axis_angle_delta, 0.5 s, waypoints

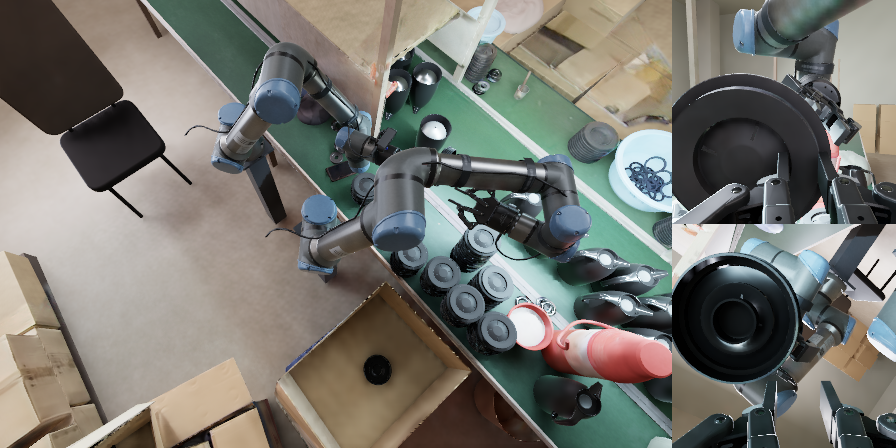R 294 -524 465, -23 96 -19, -77 -29 -56, 32. L 297 -420 446, 29 -94 17, -96 -29 2, 21. Camera -242 -622 1361, 23 27 -94, 76 -65 0

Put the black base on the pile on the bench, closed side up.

right position: 0.0 0.0 0.0; rotation: 0.82 0.55 0.15 0.1; gripper: 3.1
left position: 4.2 -1.1 -9.6; rotation: 0.69 0.68 0.23 31.0; gripper: 0.0
